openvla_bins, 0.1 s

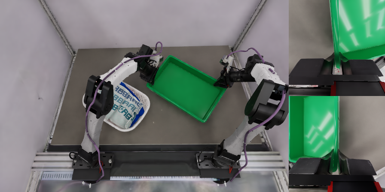R 394 -73 887, -66 -4 75, 59 -64 49, 13. L 44 -82 938, 49 22 84, 73 43 -54, 12. Camera 860, -4 -49 -87

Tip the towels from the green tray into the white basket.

128 130 132 128 128 129 0 128 130 131 128 127 129 0
